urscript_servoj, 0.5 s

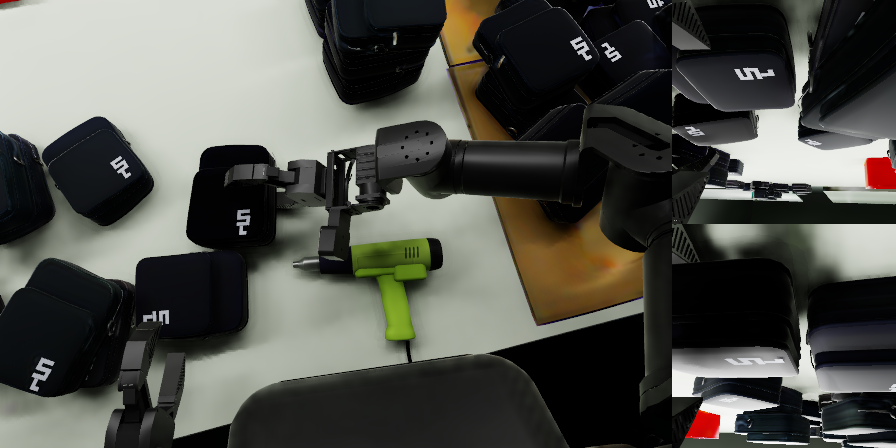R joints -66 -33 102 -90 30 -11 5, 414 142 48, 19 86 -47, 9 46 88, 107. L joints 91 50 -14 -155 100 -48 -16, 189 256 121, 90 -11 -43, 43 -5 90, 106. Camera 155 8 777, 23 -3 -97, -14 -99 0
servoj([-1.1465, -0.5723, 1.7770, -1.5728, 0.5209, -0.1976, 0.0790]) # right
rq_move(3) # right
servoj([1.5922, 0.8743, -0.2463, -2.7127, 1.7397, -0.8314, -0.2711]) # left
rq_move(4) # left

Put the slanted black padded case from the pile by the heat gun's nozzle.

servoj([-1.1633, -0.6822, 1.7842, -1.6593, 0.5222, -0.2164, 0.0952]) # right
rq_move(3) # left
